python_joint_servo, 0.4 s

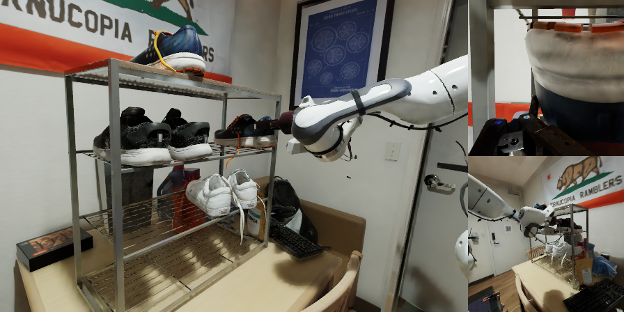R joints 73 -30 -86 -130 2 204 -33, 670 -238 507, 97 -10 -20, 11 99 0, 82. Camera 191 497 541, 62 -77 -16, -77 -63 6
arm.servo_j([1.271, -0.524, -1.494, -2.262, 0.031, 3.556, -0.578])
arm.gripper.move(0.082)

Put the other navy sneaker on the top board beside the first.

arm.servo_j([0.867, -0.506, -1.108, -2.455, 0.059, 3.595, -0.545])
arm.gripper.move(0.042)
